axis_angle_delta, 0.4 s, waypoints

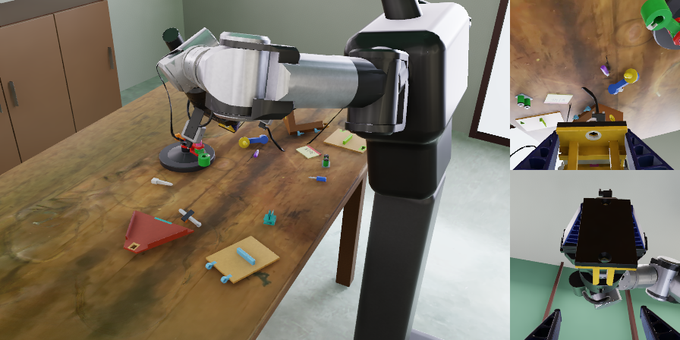R 361 11 246, 11 98 14, -96 14 -23, 57. L 374 125 211, 9 -57 -82, 98 -9 16, 48. Camera -241 1130 788, 40 -76 -51, -88 -47 0

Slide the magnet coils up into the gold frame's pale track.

right position: 0.0 -0.1 0.0; gripper: 5.7
left position: -4.3 0.0 -11.5; rotation: 0.47 0.36 0.81 26.6; gripper: 0.3
